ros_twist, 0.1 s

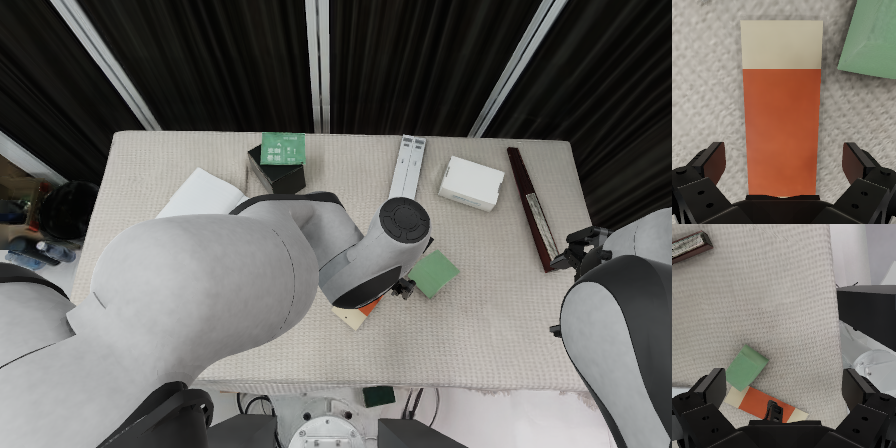R 322 -314 323, 0 0 -100, -98 18 0, 85. L 407 -96 54, 0 -1 -100, -62 -79 0, 85. Camera 215 -2 854, 36 0 -93, 3 -100 2

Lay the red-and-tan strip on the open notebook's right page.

right_twist: {linear: {x: 0.000, y: 0.000, z: 0.000}, angular: {x: 0.00, y: 0.00, z: 0.00}}
right_gripper: {position: 0.085}
left_twist: {linear: {x: 0.000, y: 0.007, z: -0.055}, angular: {x: 0.00, y: 0.00, z: 0.00}}
left_gripper: {position: 0.085}
